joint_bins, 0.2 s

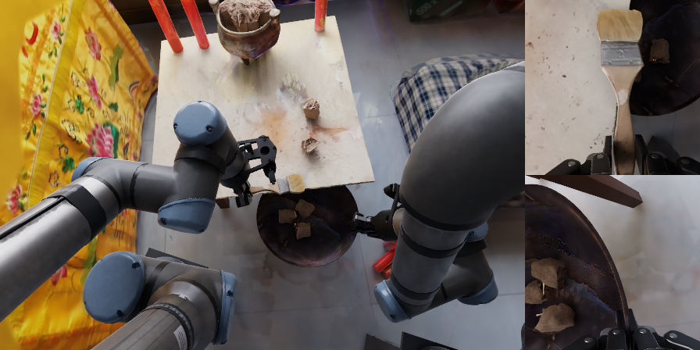R joints -52 -137 -152 41 116 45, 297 -96 -97, 0 54 -84, -3 -84 -54, 6. L joints -83 -69 -150 -49 86 67, 277 182 57, 4 -8 -100, -87 -49 0, 25. Camera 65 -1 740, 35 21 -91, 30 -95 -10

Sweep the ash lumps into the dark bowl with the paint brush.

118 131 129 121 132 118 1 130 113 152 119 128 120 0
